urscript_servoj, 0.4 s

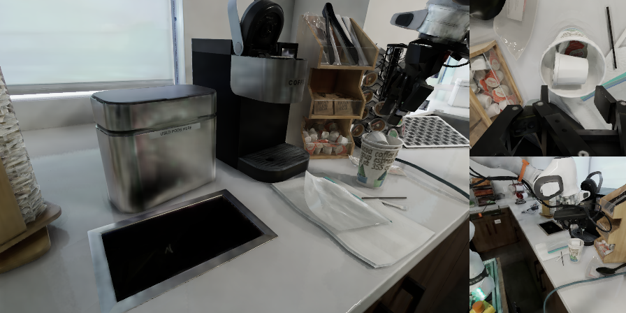R joints -12 -8 -3 -133 5 139 -65, 532 -128 181, 24 2 -97, -71 69 -16, 53. Camera 276 493 319, 74 -53 -41, -57 -82 4
servoj([-0.2113, -0.1338, -0.0447, -2.3240, 0.0947, 2.4302, -1.1389])
rq_move(101)

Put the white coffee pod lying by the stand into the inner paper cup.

servoj([-0.2265, -0.2612, -0.0387, -2.2788, 0.0653, 2.2655, -1.1112])
rq_move(103)
